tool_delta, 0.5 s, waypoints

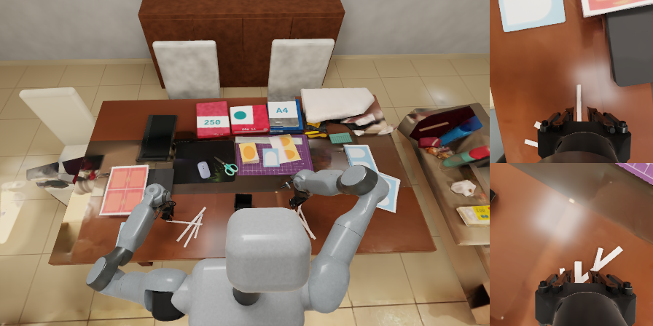R 271 1365 591, 0 100 1, 85 0 52, 32. L -373 1365 529, -1 100 1, 12 -1 99, 26. Camera 1414, 0 84 54, 100 0 0

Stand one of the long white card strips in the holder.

R499498505500498499498 L499500502500499499499
